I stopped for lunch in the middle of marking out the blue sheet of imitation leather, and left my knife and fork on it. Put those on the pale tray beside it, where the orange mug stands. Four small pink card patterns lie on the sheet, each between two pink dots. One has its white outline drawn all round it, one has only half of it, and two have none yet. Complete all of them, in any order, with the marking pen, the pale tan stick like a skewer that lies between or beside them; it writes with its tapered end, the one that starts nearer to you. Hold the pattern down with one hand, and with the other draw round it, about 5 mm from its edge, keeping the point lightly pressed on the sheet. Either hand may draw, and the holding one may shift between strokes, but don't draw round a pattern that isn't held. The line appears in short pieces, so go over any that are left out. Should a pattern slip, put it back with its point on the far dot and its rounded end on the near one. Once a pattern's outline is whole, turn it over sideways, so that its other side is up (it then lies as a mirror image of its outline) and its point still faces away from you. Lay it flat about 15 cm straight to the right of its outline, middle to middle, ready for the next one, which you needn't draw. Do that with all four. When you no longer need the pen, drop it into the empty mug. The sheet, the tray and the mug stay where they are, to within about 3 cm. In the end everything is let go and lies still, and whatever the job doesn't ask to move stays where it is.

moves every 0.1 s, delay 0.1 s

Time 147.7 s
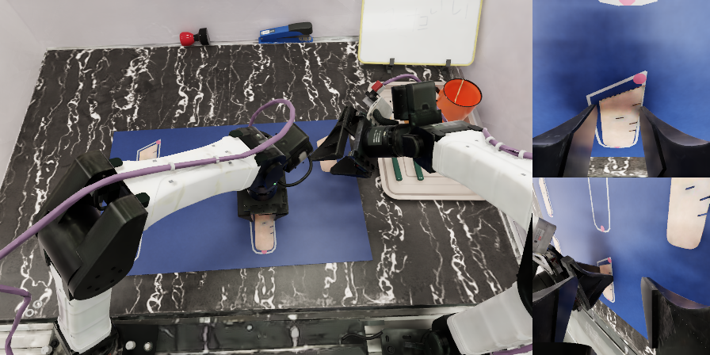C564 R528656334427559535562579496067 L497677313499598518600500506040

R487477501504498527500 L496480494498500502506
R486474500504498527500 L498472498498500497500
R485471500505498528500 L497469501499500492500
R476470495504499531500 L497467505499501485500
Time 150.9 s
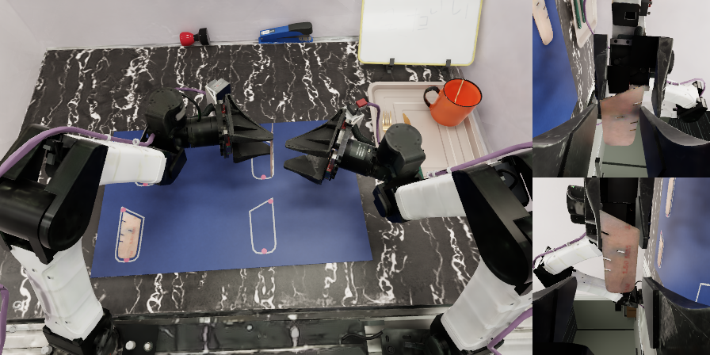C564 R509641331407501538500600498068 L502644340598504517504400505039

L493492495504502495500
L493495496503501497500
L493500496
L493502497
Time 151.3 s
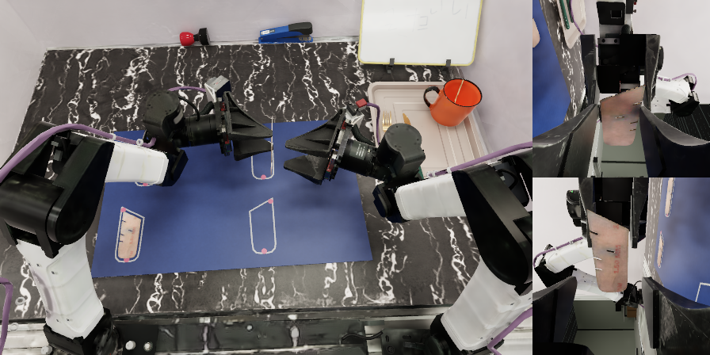C564 R509641331407501538500600498068 L501641339599501516501400503039

L494503498
L496502499
L499501499
L500502499
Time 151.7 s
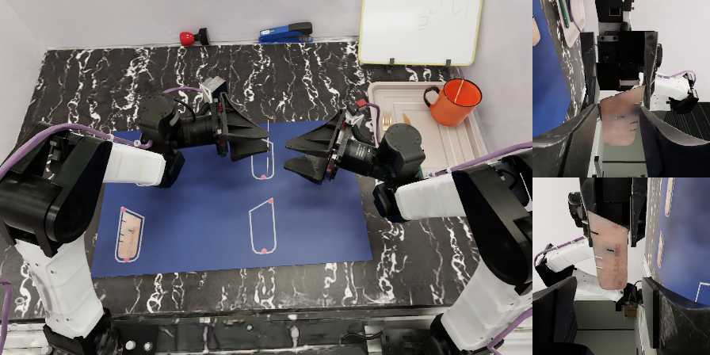C564 R509641331407501538500600498068 L500641339599500516500400502039

L501502499
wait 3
R495498501502499500500
R490497501503499501500
R484496502504499501500
R482492504506500501500
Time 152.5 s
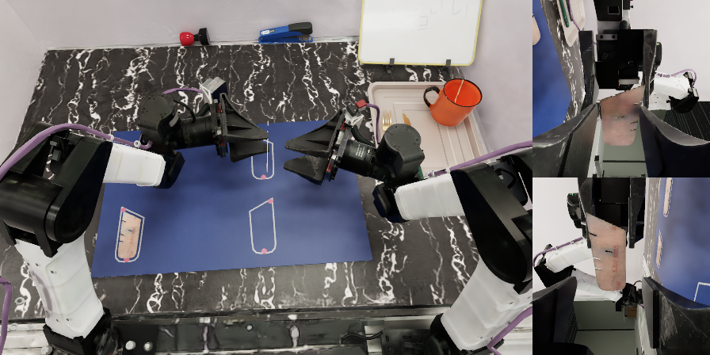C564 R509643331408502538501600496068 L500642339599500516500400502039

R478487504508499502493
R479483505509499503493
R483484506508500503494
R486488503507500502500
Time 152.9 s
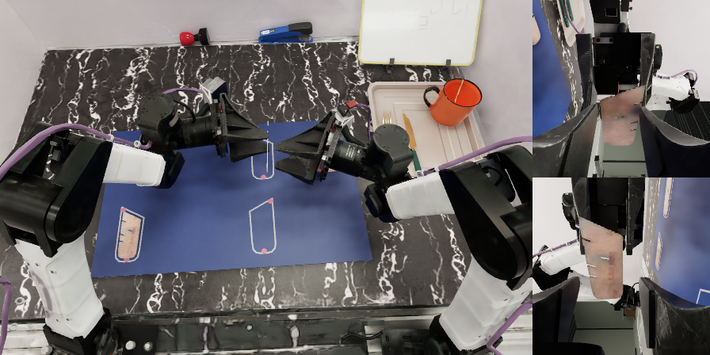C564 R504643332407501537501600499062 L500642339599500516500400502039

R488490501506500502500
R488491499505499502500
R488493498504499502500
R489492498504499502500
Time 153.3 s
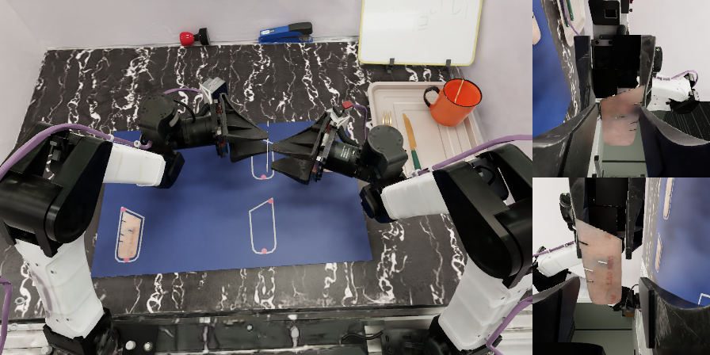C564 R502644331407502537501600498061 L500642339599500516500400502039

R491491499505499502495
R493490500505499502495
R494490500505500502500
R494491500504500502500
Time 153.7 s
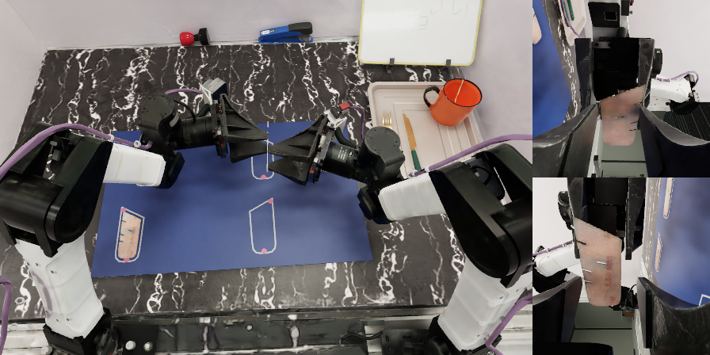C564 R502644331407501537501600499057 L500642339599501516500400503039

R494491500504500501500
R495491500504499501500
R497492501503499501495
R499493502503500501495
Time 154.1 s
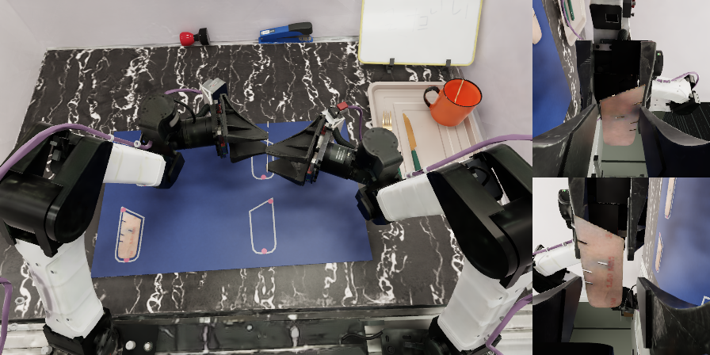C564 R500643331407500537500600501056 L500642339599501516500400503039

R499494501
R500497500
R500498500
R500498500
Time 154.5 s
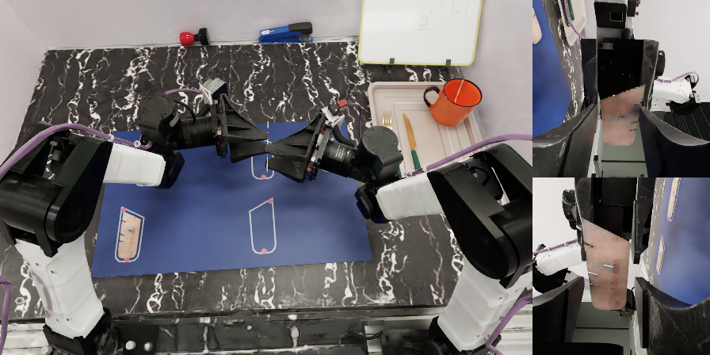C564 R500642331407499537500600502052 L500642339599501516500400503039

R500498500500500500494
R500498500500500500494
R500498500500500500495
hold
hold
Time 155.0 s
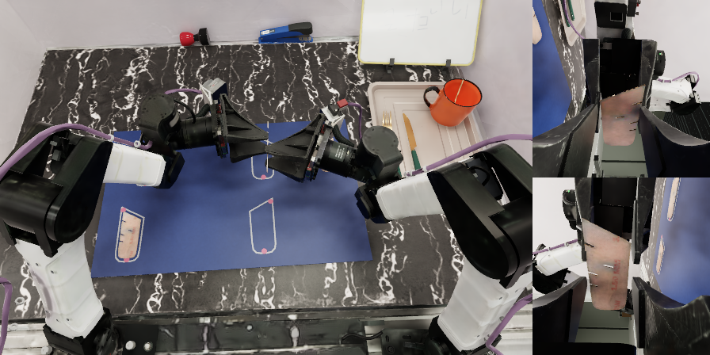C564 R500642331407499537500600502047 L500642339599501516500400503039

hold
R500499500500500500487
R500499500500500500487
R500499500500500500490
hold
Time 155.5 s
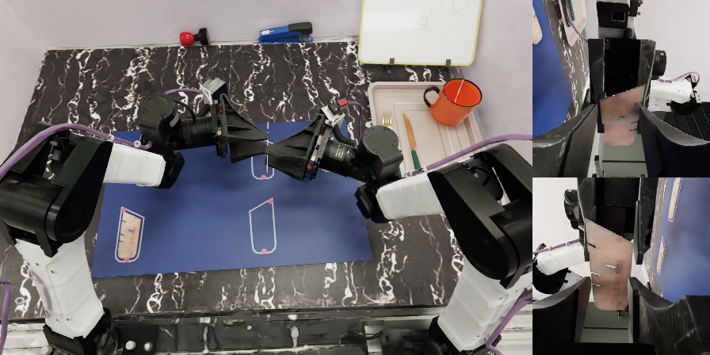C564 R500642331407499537500600503038 L500642339599501516500400502039

hold
hold
R500500500499500500506
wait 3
L500499501500500500514
L500499501500500500513
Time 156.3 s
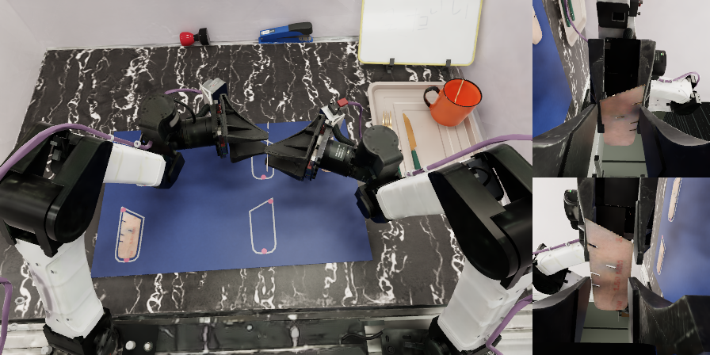C564 R500642331407499537500600503038 L500642339599501516500400502041

L500499501500500500511
hold
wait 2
L500499500500500500508
L500499500500500500508
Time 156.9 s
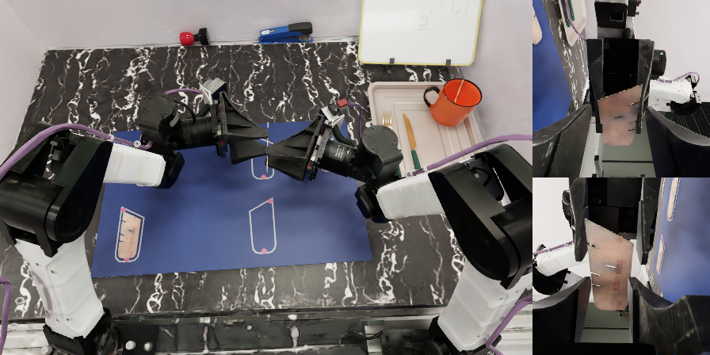C564 R500642331407500537500600502038 L500642339599501516500400502057

L500499500500500500506
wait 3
L494499500
L488499500
R505502496501500493500 L475499500
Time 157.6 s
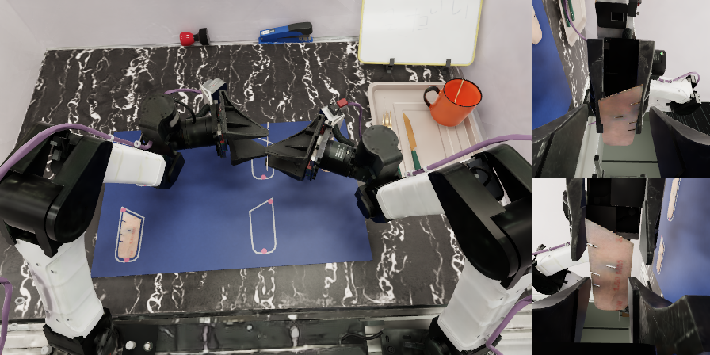C564 R500642331407499537500600502038 L500642338599501516500400502060

R510506492501500485500 L461500501
R514509489500500478500 L451503503500499507500
R518516487499499474500 L448504503500500513500
R516528489496499476500 L459501500501501514500
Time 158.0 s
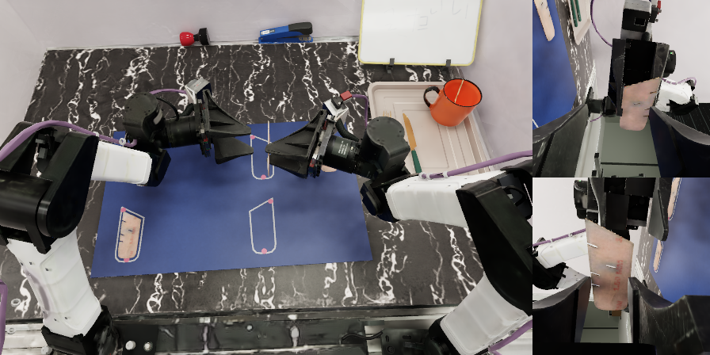C564 R502636328407509537513599509038 L486644342598507519506400504060

R518538491493500474500 L469503497501503518500
R520540491493501472500 L475509497499503522500
R523536488494501469500 L475517496497502526500
R525529487496500468500 L470521495495501528500
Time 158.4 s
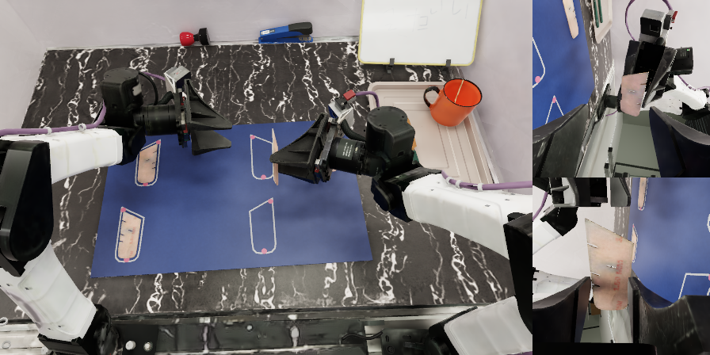C564 R506641326412530538535594506038 L480644344596523518524403501060

R526529485496500468500 L464522495495499531500
R526534483495500467500 L460522493496499532500
R528538480494500466500 L460524491495500532500
R528537479494499466500 L460526490494500531500
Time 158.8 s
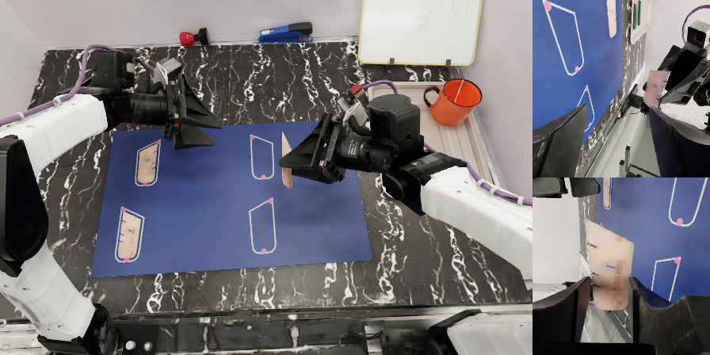C564 R511644325423549540555583506038 L472647346587546520546411501060

R527534477494498466500 L460526492494500530500
R528533477495498466500 L460527495494499530500
R530533477495498467500 L459529497493499530500
R532534476495499467500 L459529498493498530500
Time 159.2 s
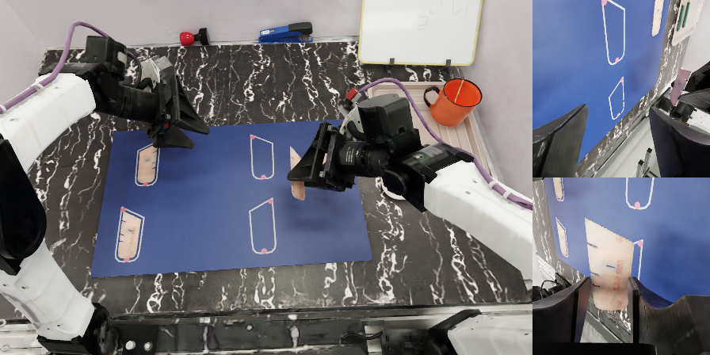C564 R517650320441571539578562505038 L462651346569570520571430502060

R534533477495499467500 L458527499494498530500
R534532477496499467500 L457525498494498530500
R534531478496499467500 L457523499495498530500
R535530478497499467500 L458522500495498530500
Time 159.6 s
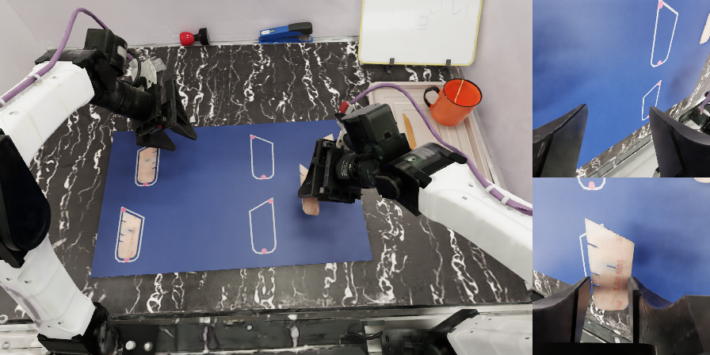C564 R523657315462584538592540505038 L452656348548586520587451504060

R536530479497499467500 L460522499494498530500
R537530480497500466500 L463521499494499530500
R535532481496500469500 L462521499494499530500
R533534483495500472500 L463520499495500527500
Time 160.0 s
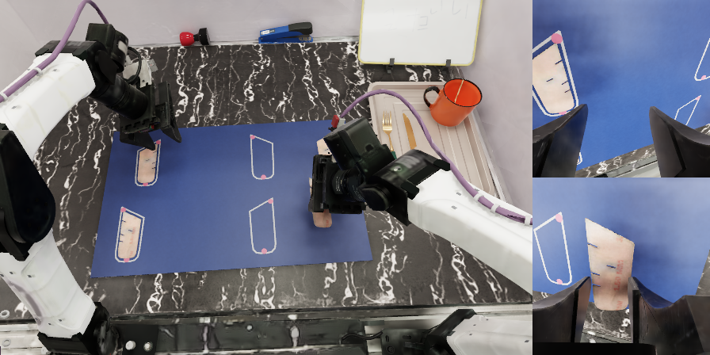C564 R528661311480589540598520505038 L443660349526594520596472507060

R529532485494500477500 L469517498495500522500
R525531486493500482500 L471515498496500518500
R522530486493500486500 L474512499496500515500
R520530485492499489500 L477511499496500513500
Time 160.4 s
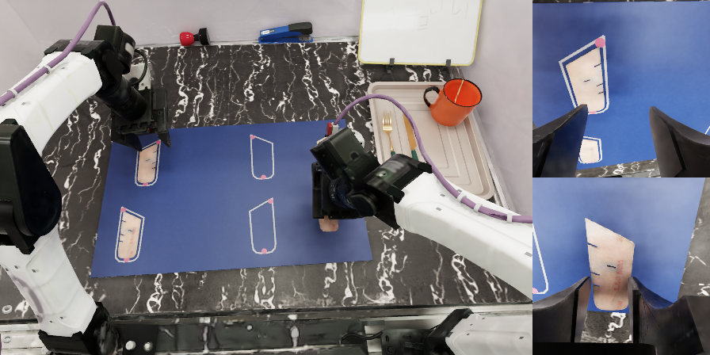C564 R530664311490590542600509504038 L436663350510598518599489507060

R518530486492499490500 L480510499496500511500
R515528487493499491500 L483510498496500509500
R514526489494499492500 L484509497497500508500
R514527489494499492500 L487507497497500506500
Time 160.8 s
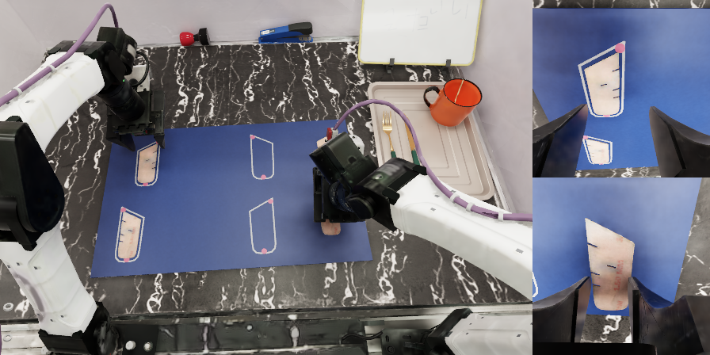C564 R531667310492591541600507504038 L432665350502598518600497507060

R514528488494499492500 L489506497497500505500
R513527489494499492500 L491506497497500504500
R514525488493499492500 L492506497497500503500
R513522488494499492500 L493506497497500503500
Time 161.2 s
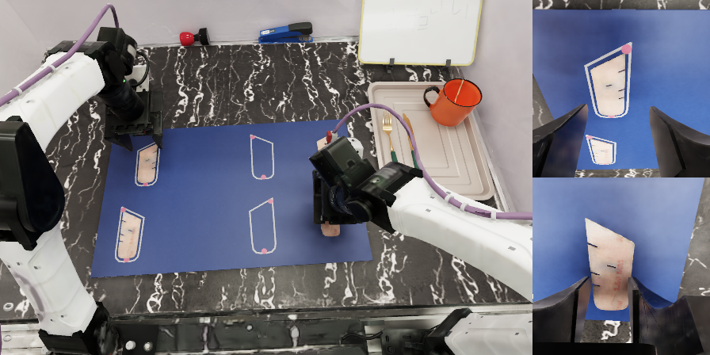C564 R532669311492591541600507504038 L432665350501598518600498506060

R513520488494499492500 L493506497497500503500
R514520487493499492500 L494506497497499502500
R514520487493499492500 L495504497497499501500
R514520487493499492500 L497501497
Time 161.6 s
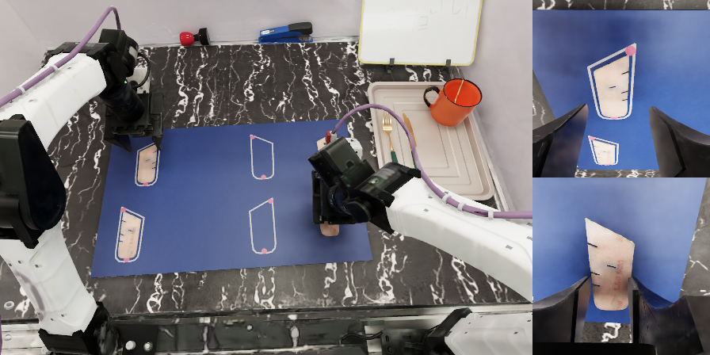C564 R531670311493591541600506504038 L431667350499599516600500506060

R513518488493499493500 L497499498
R510511491495499495500 L498497500
R506504495498499497500 L499498501
R504500497
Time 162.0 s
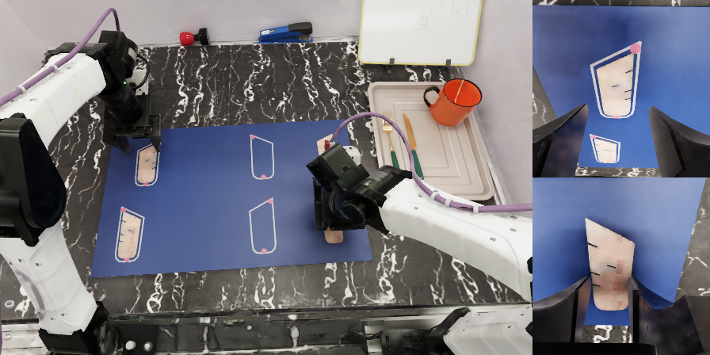C564 R534674308497593536600501505038 L430666349499599515600500507060

R503500498
R502499499
hold
hold
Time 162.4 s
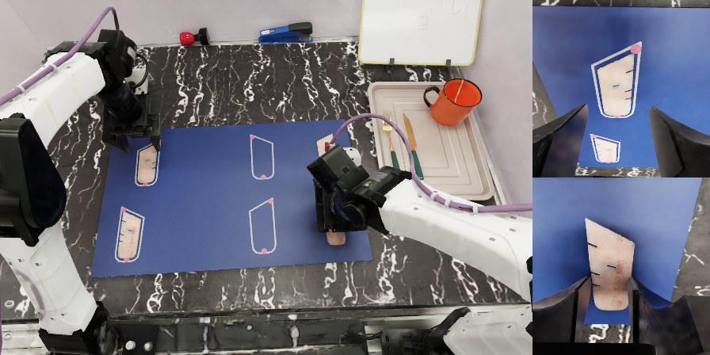C564 R535675307498593535600500505038 L430666350499599515600500507060

R499498501
R499498501
R499498501
R499498501
R499498501
R499498501
R499498501
R499498501
R499498501
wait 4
R500500500500500500517 L498509500
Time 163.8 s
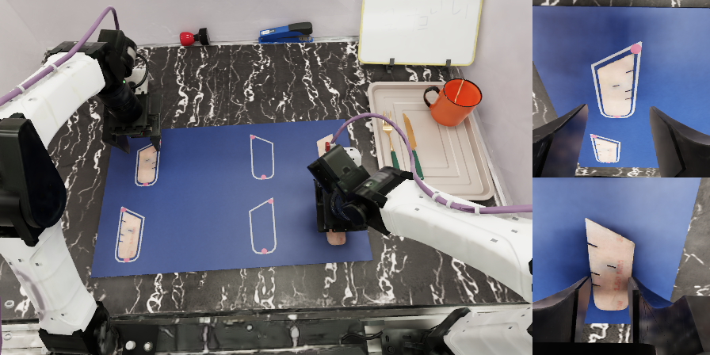C564 R535674307498593536600500505039 L430666350499599515600500507060

R500500500500500500517 L495517500
R500500500500500500514 L495523499
L497527496
R500485500 L500526494498501499500
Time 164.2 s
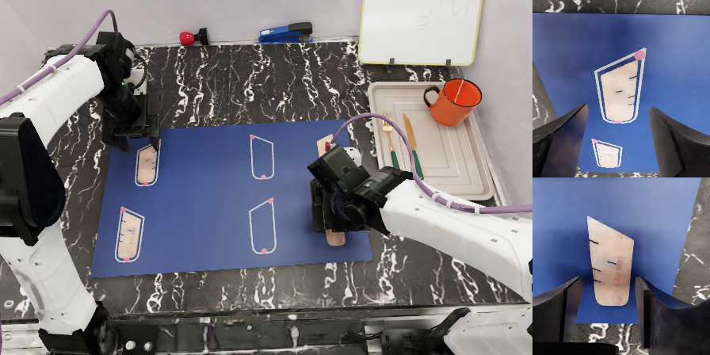C564 R535674307498593536600500505054 L428670350498599515600501508060

R500470500 L502522494
R497466506501502508500 L503518496
R493468513504504516500 L502516496
R493479514503505522500 L501516500
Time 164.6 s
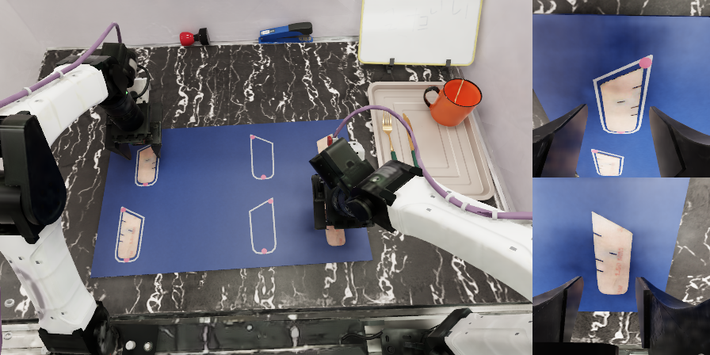C564 R535665309493592539600506503054 L428674350498599515600501507060

R492486514502505525500 L500517502500500500500
R487490513503504527505 L500518501
R483489514503503529505 L500518499
R480486516505503530506 L500517497
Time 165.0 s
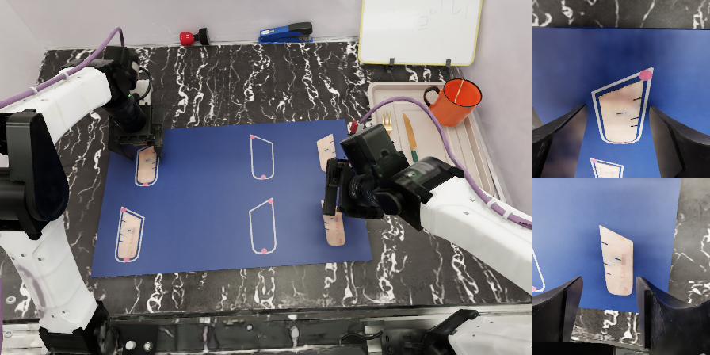C564 R536663312479589541597524497059 L428677351498599516600500507060

R479483519506504531500 L500517496
R479482519506504532500 L501520496
R479481519507504532500 L501522496
R480479520507504532500 L500518496500500500494
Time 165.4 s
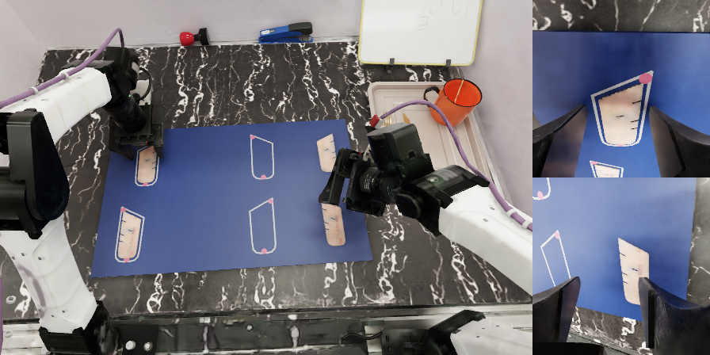C564 R534660317460578548586550491061 L428677351499599516600500507060

R479478519508503532500 L500514496500500500494
R479476520508503533505 L500512496499500500486
R480475519509503533505 L501510495499500500489
R480473518509503533506 L501510494498500500482
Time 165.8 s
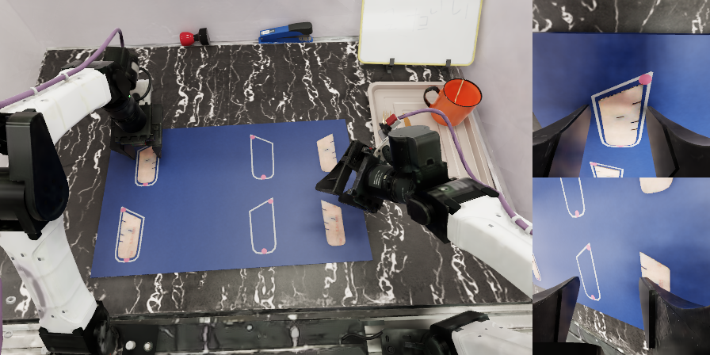C564 R531658321446564555570570487066 L428677351499599517600500507045

R481472518510503533500 L501510494498500500488
R481472517510503533500 L500510493498500500492
R482473517510503533500 L500510493
R480473517510503532500 L501495493
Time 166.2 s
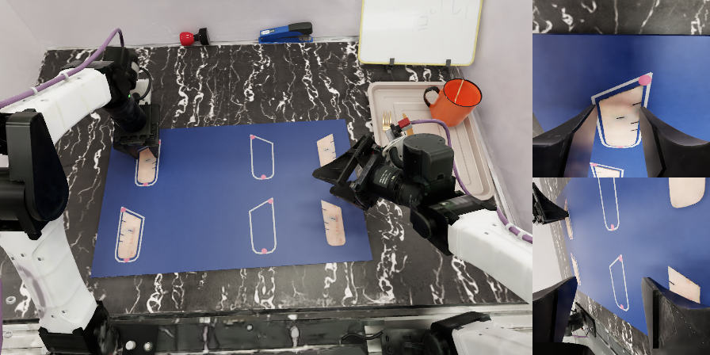C564 R528654324437547562551585487068 L428677352499599517600500507039

R478469519510503532500 L501480493
R482470515510501524500 L501480493498500501506
R475466513511502525500 L508471494499500496500
R467465509511502525500 L514464497501500492500
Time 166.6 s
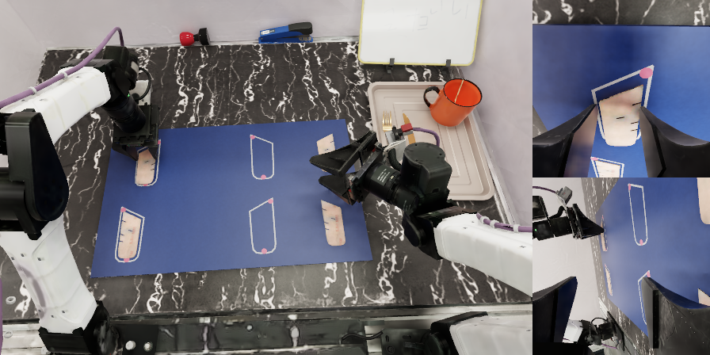C564 R523649329432527568528595490068 L428675350499599514600500507039

R458469505510502528500 L526461496502500484500
R457471504509504529500 L536460495503500478500
R472473505509505523500 L544460493504500474500
R487473505509505517500 L547459493504500471500
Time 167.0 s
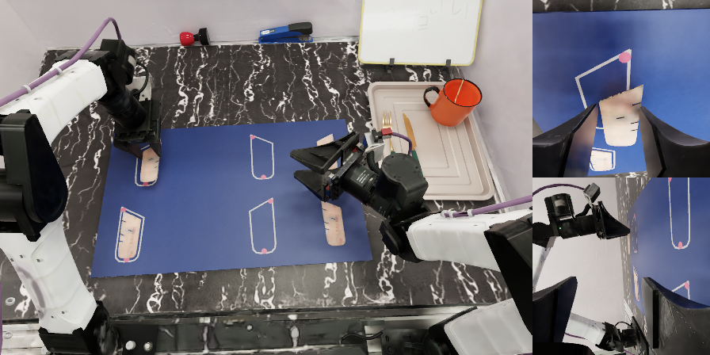C564 R511648329429514569510599491068 L435670349513598513599486506039

R499475505508504512500 L550460492504500470500
R501481503506502508500 L551462490503500469500
R501490500504501505500 L552465488502500469500
R500495499503500503500 L554466488502500468500
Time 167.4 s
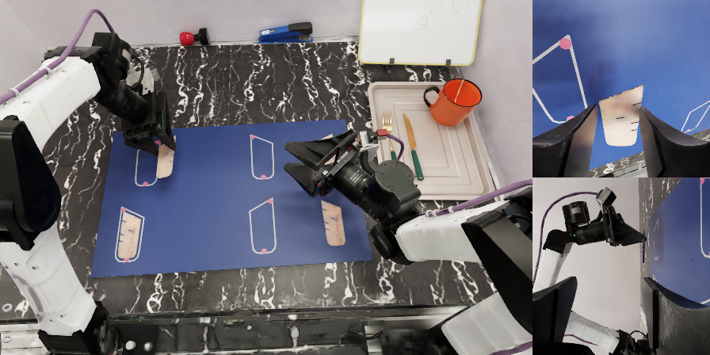C564 R511642331431504572502600496068 L446663347537592514592462506039

R500497499502499502500 L555466490503501468500
L556465491504501467500
L557464492505502467500
R498500498 L557463492505502466500
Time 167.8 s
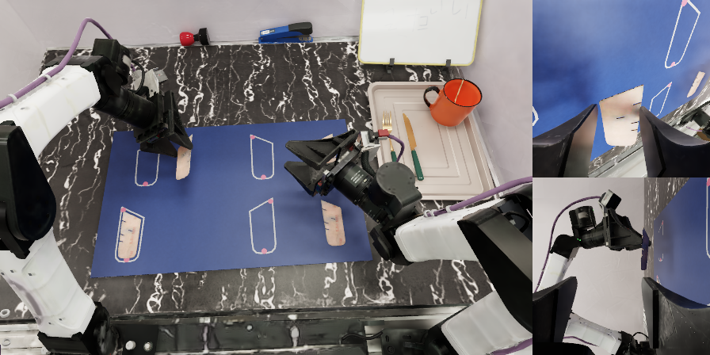C564 R511641331431501573500600498068 L458660345559580515579440508039

R498500498 L556462493505502466500
R499501499 L555462493505502466500
L554462493506502466500
L554461493506503466500
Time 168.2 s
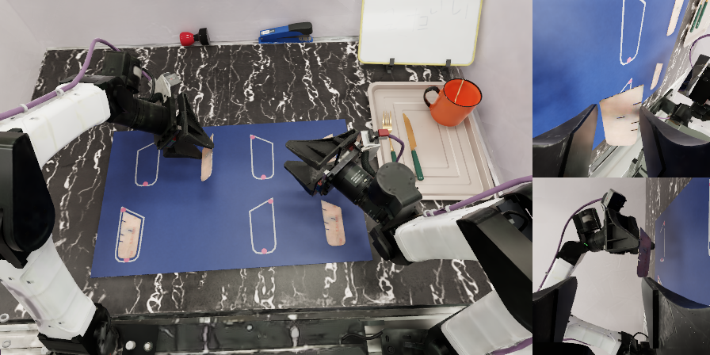C564 R511641331431501572500600499068 L471657343577561516561421510039

L553459494507503465500
L552457495508503465500
L538460497508503473500
L535458497509504474500
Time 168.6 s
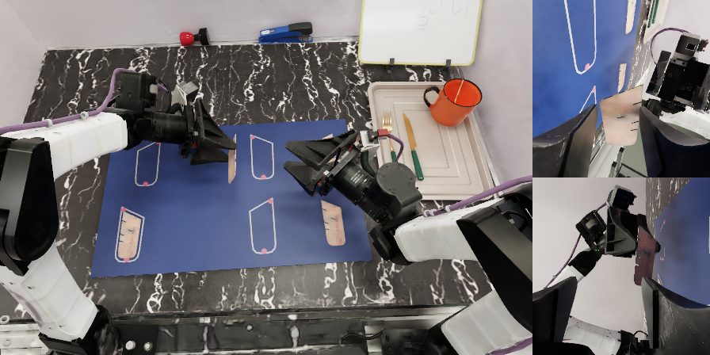C564 R510641330431501572500600499068 L484655340590540517538408511039

L531458498509504476500
L530464494508504477500
L523472492506504483500
L522478491505505485500
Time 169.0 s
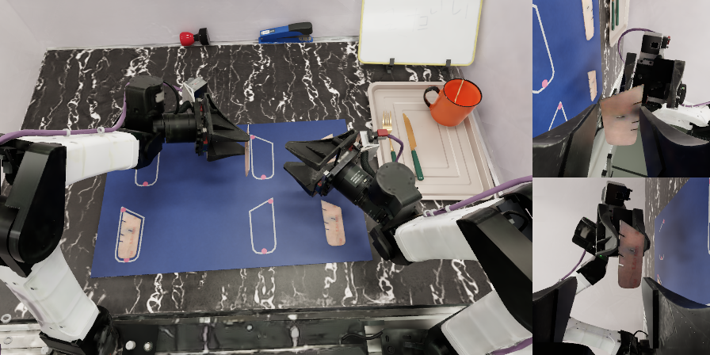C564 R510641330431502572500600498068 L491648342596521520521402506039

L518482492503504487500
L517485491503504488500
L516488490502504489500
L516488489502504490500
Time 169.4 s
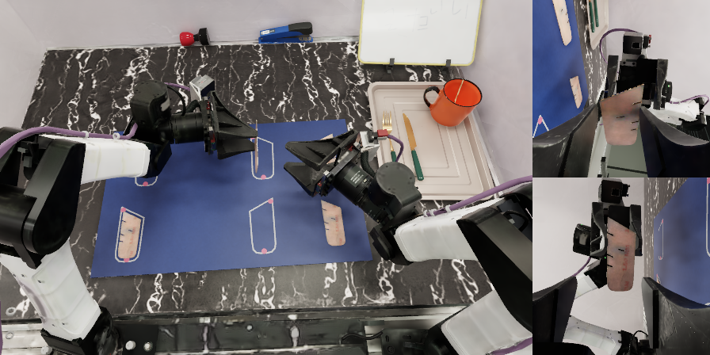C564 R511642330431502572500600497068 L495645342597511520510401504039

L515488489503504491500
L514488489503504491500
L512490490502503493500
L509492491502503494500
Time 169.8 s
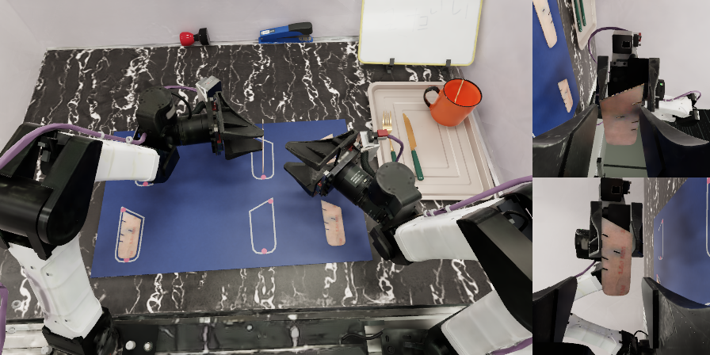C564 R511642330431502572500600497068 L498644341598505518504400503039

L506493491502502496500
L505495492502502497500
L504496492
L504497492
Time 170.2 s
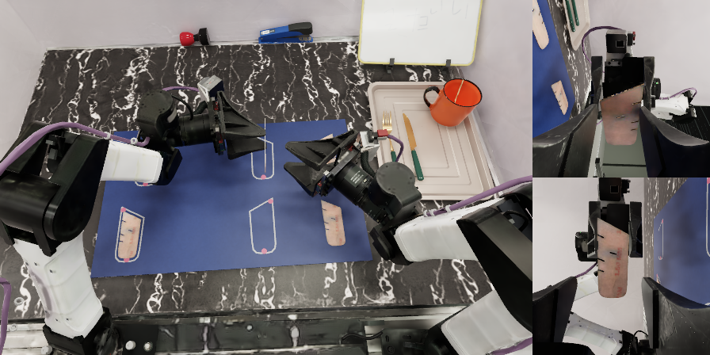C564 R511642330431502572500600497068 L498642341598502518501400502039

L504498493
L503499495
L502499497
hold
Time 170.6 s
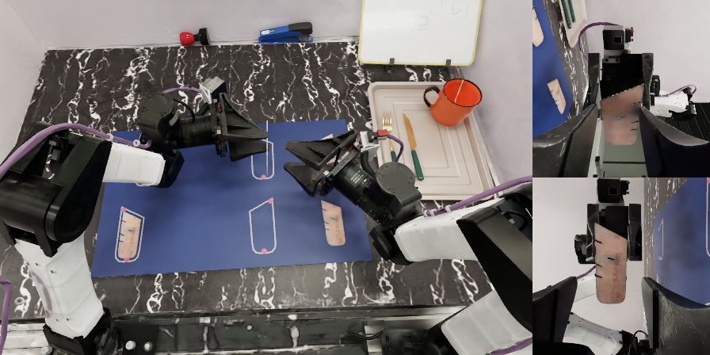C564 R511642330431502572500600497068 L499642339599501516500400502039

hold
hold
R494498501
R489497501
R483496502501499500500
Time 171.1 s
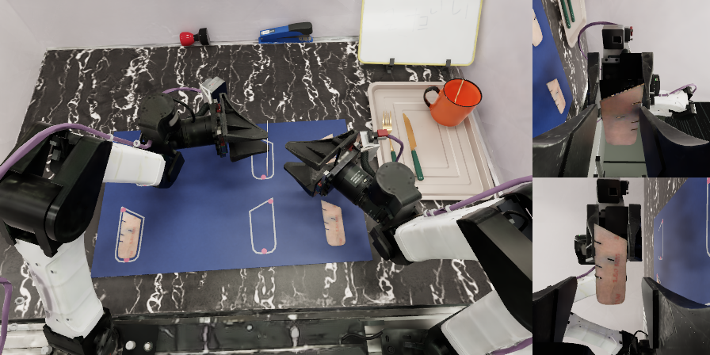C564 R510641331431501572500600498068 L499642339599501516500400501039

R481498502
R485502501
R487506502499500498494
R489509503498501498494
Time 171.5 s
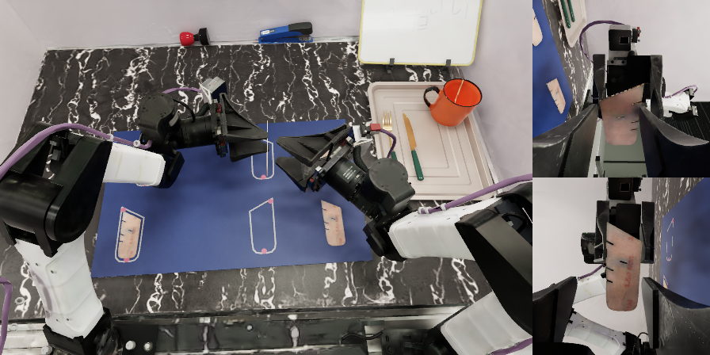C564 R506638331430499571499600501067 L499642339599501516500400501039

R487509503499501498495
R488509501
R490511499498500498500
R491511498498500498500
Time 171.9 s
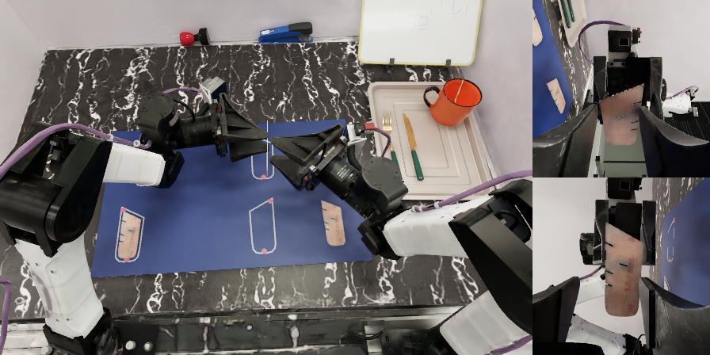C564 R503638331429499571499600501062 L499642339599501516500400502039

R491512496497500498500
R491511497498500498500
R493510498498500498494
R496510500498501498494
